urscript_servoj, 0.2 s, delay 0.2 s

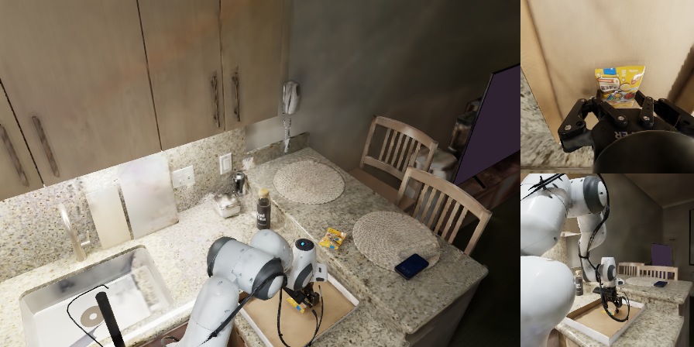R joints 17 28 0 -120 -3 155 19, 576 178 21, 9 0 -100, -4 100 0, 76. Camera -152 -501 1354, 48 66 -58, 80 -59 0
servoj([0.2977, 0.4922, 0.0064, -2.1002, -0.0576, 2.6982, 0.3365])
rq_move(33)

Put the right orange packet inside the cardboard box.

servoj([0.2988, 0.5091, 0.0087, -2.0768, -0.0632, 2.6963, 0.3407])
rq_move(148)
